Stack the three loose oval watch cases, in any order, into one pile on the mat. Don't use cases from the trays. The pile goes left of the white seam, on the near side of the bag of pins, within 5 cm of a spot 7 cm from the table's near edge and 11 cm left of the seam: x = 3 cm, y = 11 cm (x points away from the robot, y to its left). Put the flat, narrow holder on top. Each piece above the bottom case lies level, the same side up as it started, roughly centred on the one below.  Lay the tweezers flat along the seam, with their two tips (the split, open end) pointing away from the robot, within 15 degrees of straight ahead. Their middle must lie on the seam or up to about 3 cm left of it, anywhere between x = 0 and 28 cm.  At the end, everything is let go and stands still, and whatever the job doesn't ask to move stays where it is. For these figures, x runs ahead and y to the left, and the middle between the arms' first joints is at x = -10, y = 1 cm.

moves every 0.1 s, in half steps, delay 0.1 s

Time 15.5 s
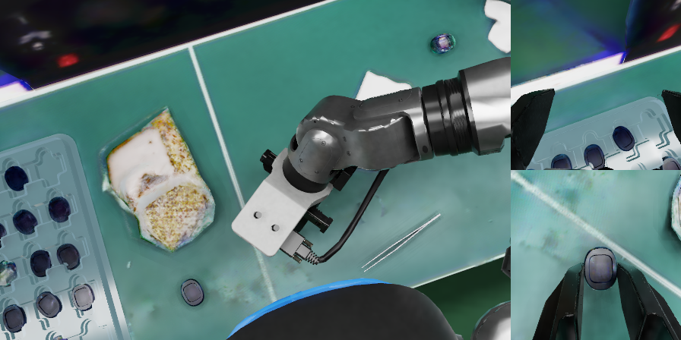C578 R499658266472587460419502559023e554599283 L418640291505561579600498495082e437626222

R496492501
R494492500
R495494503
R495494503
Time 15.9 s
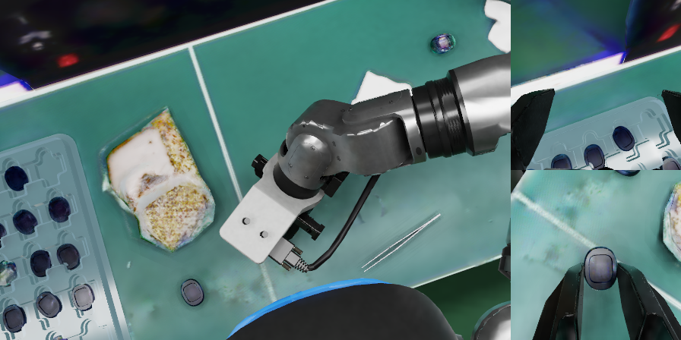C578 R498657264472587459420503560023e553598284 L418640291505561579600498495082e437626222

R496494501
R497496501
hold
hold
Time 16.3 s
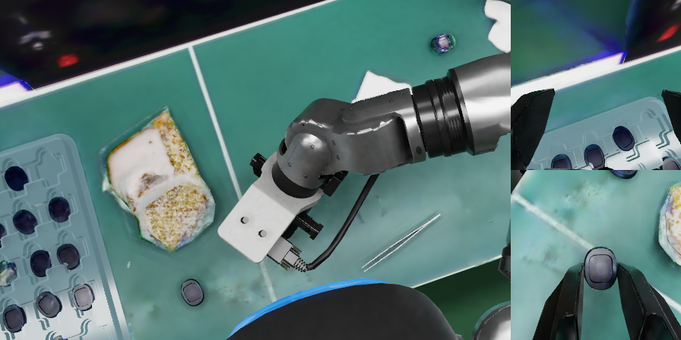C578 R498656265472587460420502560023e552598284 L418640291505561579600498495082e437626222

hold
R490500497e491502501
R471500491502496501490e471506506
R448500479502492501490e443510507
R432500470502490501490e425514506
R428500463500490500490e418514500
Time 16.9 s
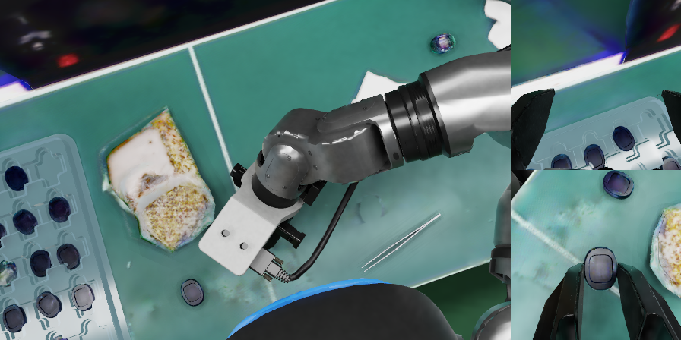C578 R493656262473587459418501557023e548599285 L418640291505561579600498495082e437626222

R436500463501494498490e427512494
R457498476501498498490e452508493
R479498493e478504495
R493500502
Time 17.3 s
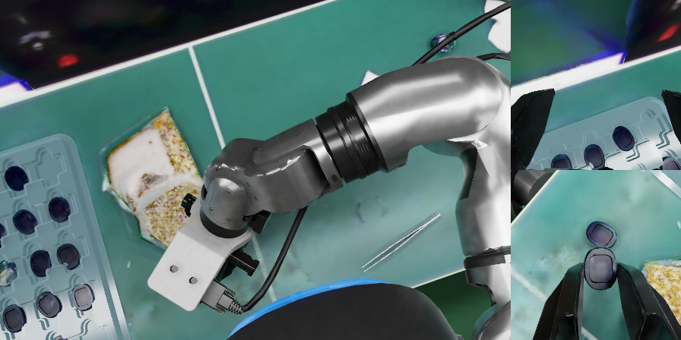C578 R482656254476587457414502551023e534601284 L418640291505561579600498495082e437626222

hold
hold
hold
R492504491
R487510481
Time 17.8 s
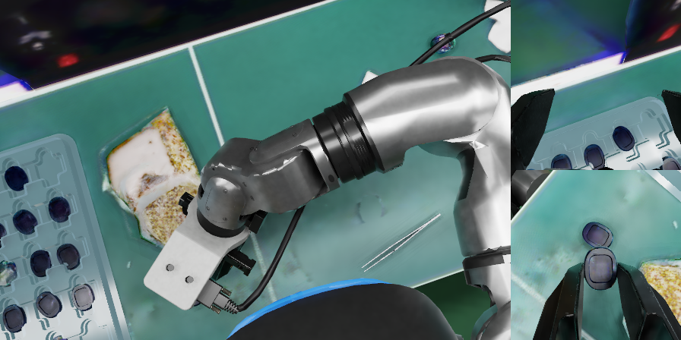C578 R481656255475587457415502552023e534601284 L418640291505561579600498495082e437626222

R484514476
R489512482
R490516486
R490520486
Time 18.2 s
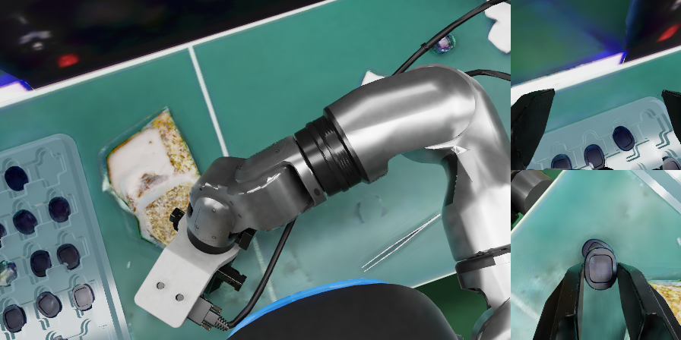C578 R479658251476587457414501551023e530603283 L418640291505561579600498495082e437626222

R492522487
R498522493
R499520497
R500518500
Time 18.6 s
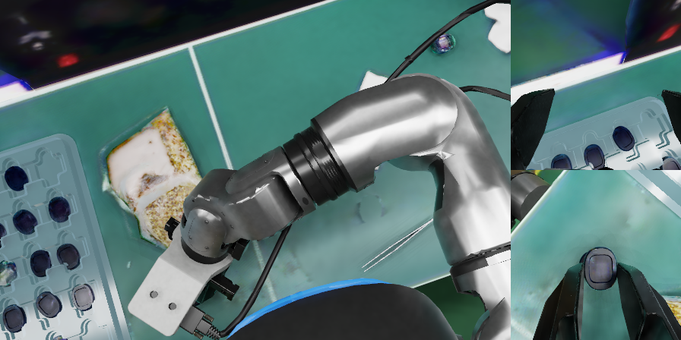C578 R477661249475587457415502552023e528606282 L418640291505561579600498495082e437626222

R500514500
R502510501500500500516
R503506499500498500516
R503504499500498500511
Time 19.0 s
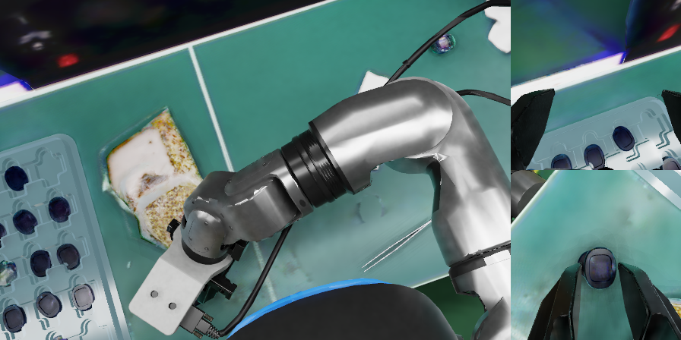C578 R477662249475587457415502553032e527607282 L418640291505561579600498495082e437626222

R503504499
R500490500
R501476498
R506452533500500500514
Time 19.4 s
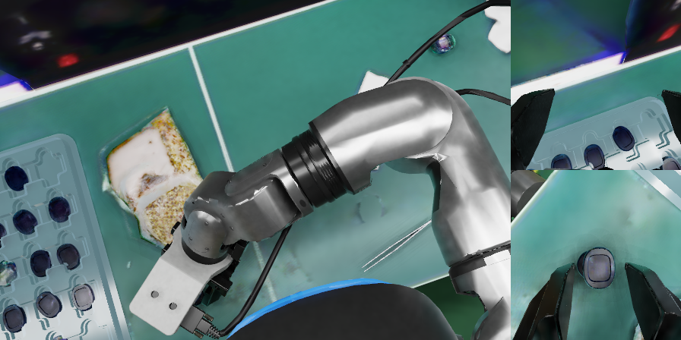C578 R477662249475587458415501552038e528606282 L418640291505561579600498495082e437626222

R513438567500500500514
R509454553497500501507
R500478519
R498492499
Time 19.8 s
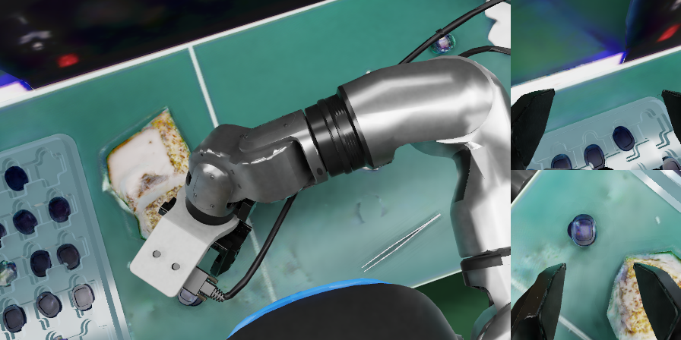C578 R479654257475587457415502553051e532600284 L418640291505561579600498495082e437626222

R497496501
R497496501
R497496501
hold
hold
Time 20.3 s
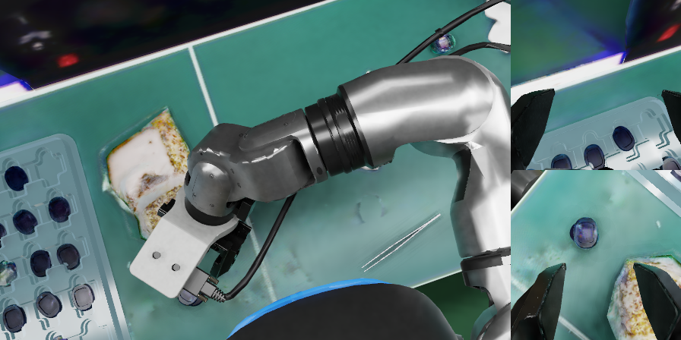C578 R479654257475587457415502552051e532600284 L418640291505561579600498495082e437626222

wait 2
R498498506499504502500e506502502
R495496517489520507500e522510505
R491492537478542516500e546522508
R491490562468564523500e571534508
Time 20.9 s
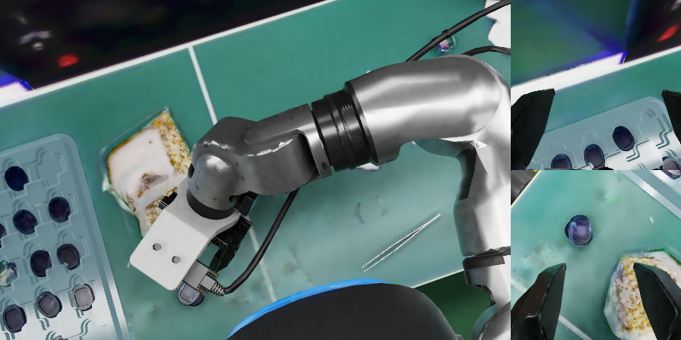C578 R478653259470585456419501558051e535602284 L418640291505561579600498495082e437626222

R498488592464584528500e588540500
R517492625464602528500e602538488
R548500653466616527500e613534475
R590510673474624521500e615524461
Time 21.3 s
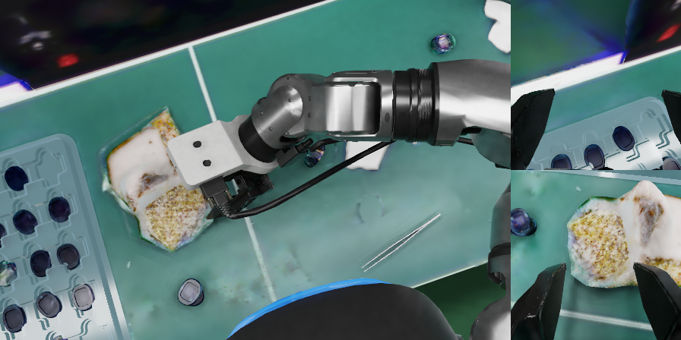C578 R480653275441572464453506588051e549607284 L418640291505561579600498495082e437626222

R637516679483630514500e610510449
R679518671491628503500e603492440
R710516647497622495500e587478435
R720506619504612489500e570468438
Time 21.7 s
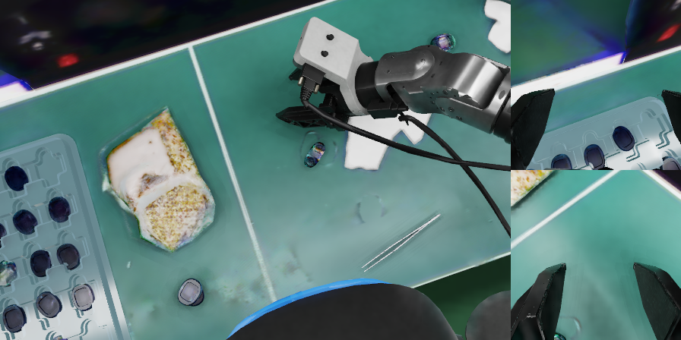C578 R510659310428567520540516590051e572609274 L418640291505561579600498495082e437626222

R715492588507598483500e553462443
R687482559510580482500e538462453
R647478538509562484500e523466465
R594484521505540489500e512478481
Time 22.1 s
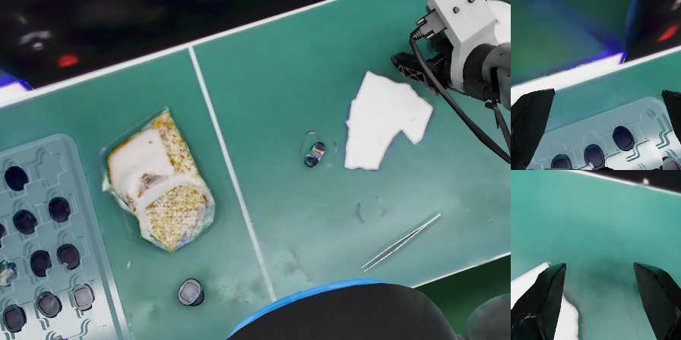C578 R546659324459572556583505555051e582603264 L418640291505561579600498495082e437626222

R545492510502520494500e505490491
R520500502501508498500
R513504498
R513504498
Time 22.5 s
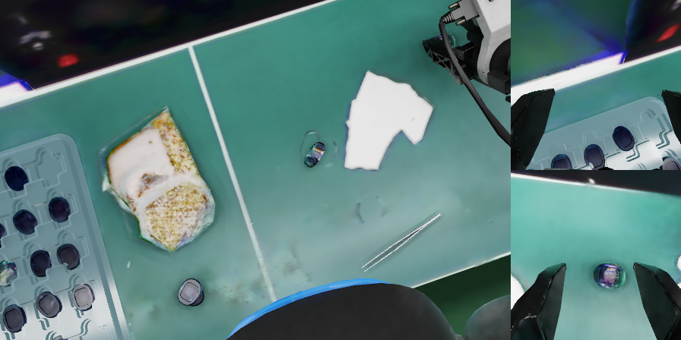C578 R553657326467571562589501545051e583601262 L418640291505561579600498495082e437626222

R511502499
R511504497
R509504497
R505502497
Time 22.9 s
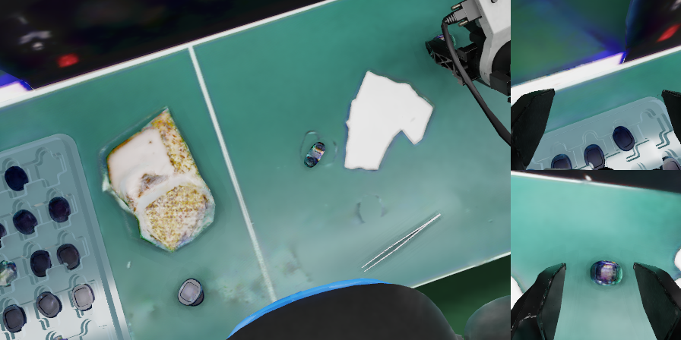C578 R555657326468571562590501544051e583601262 L418640291505561579600498495082e437626222

hold
hold
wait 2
R503512505500504500500
R504524508500508500500
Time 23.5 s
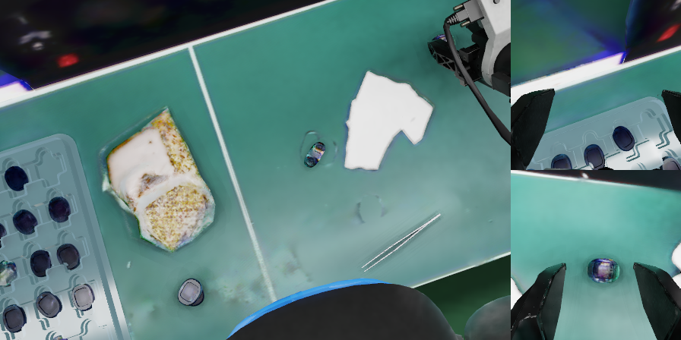C578 R555657326469572562590501544051e583601262 L418640291505561579600498495082e437626222

R505532510500512500500
R506524506499508497500
R505524504
R506528502499502497500
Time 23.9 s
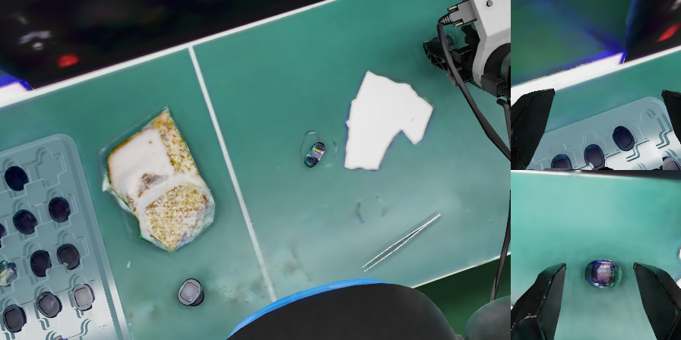C578 R555661327472572564592502539051e583604263 L418640291505561579600498495082e437626222

R501524503
R504518501
R503516499
R501514498
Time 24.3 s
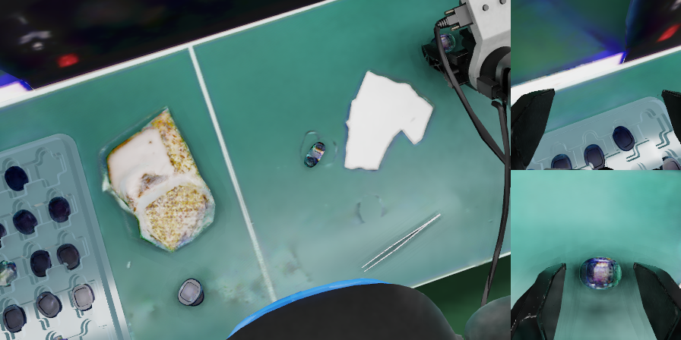C578 R556665328473572564593502537051e582607264 L418640291505561579600498495082e437626222

R499512497
R499508497501500498471
R499506497501500498471
R499506497498498499483
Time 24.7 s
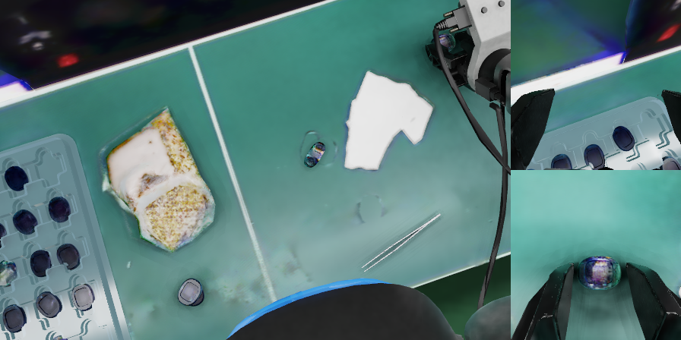C578 R556666328473571565593501537039e582607264 L418640291505561579600498495082e437626222

R497506497498498499492
R497494497498498499492
R497484495498498499492
R477456505
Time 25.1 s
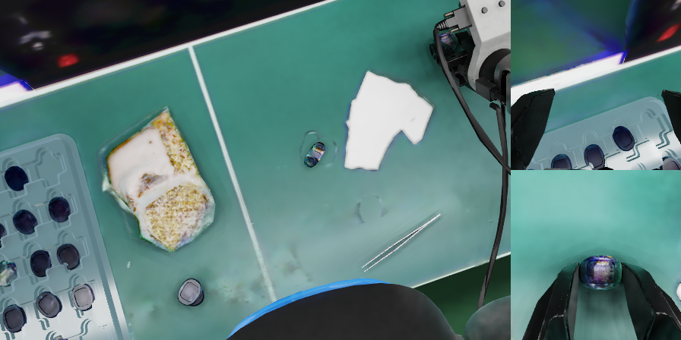C578 R556666328474572564593500537031e582607264 L418640291505561579600498495082e437626222

R455428522
R463446518
R487476507
R502494501
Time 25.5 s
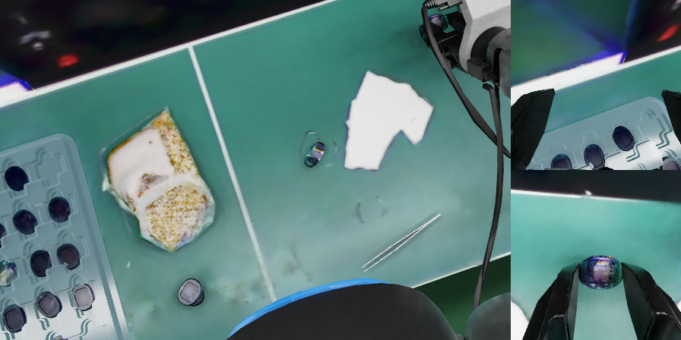C578 R551657330473572564592500539031e581604265 L418640291505561579600498495082e437626222

R499492504
R499490504
R501492504
R499494504
